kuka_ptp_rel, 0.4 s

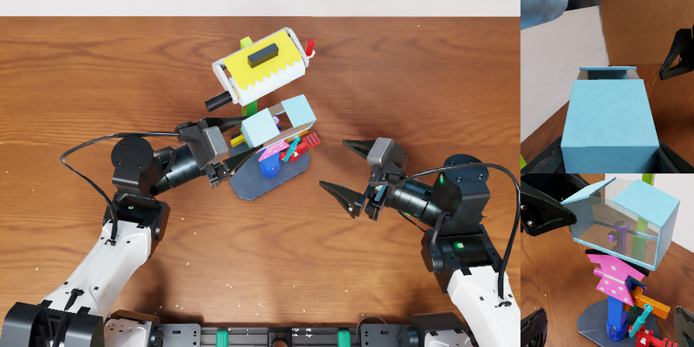R joints 7 57 29 10 -53 -15, 276 -88 249, 49 85 -20, 87 -50 0, 76. L joints -10 77 31 46 55 9, 318 56 271, 44 -90 0, -88 -43 -18, 46. Camera 29 36 909, 33 0 -94, 0 -100 0

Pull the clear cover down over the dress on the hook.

R: GRIP(75.1)
L: PTP_REL {A1 0.31, A2 2.22, A3 -1.03, A4 3.73, A5 0.25, A6 -2.25}
L: GRIP(0.0)
